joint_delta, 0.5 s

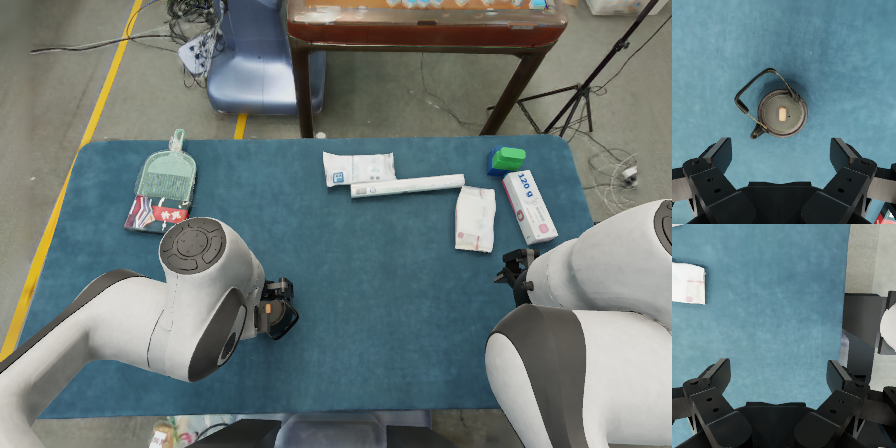R joints 0 -41 0 -153 -1 112 45, 331 -254 313, 1 -1 -100, -100 -1 -1, 85. L joints -12 -22 -3 -160 -2 138 114, 357 157 181, 1 -1 -100, -14 99 -1, 85. Camera 234 4 876, 38 1 -93, 4 -100 0

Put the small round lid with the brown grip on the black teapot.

done
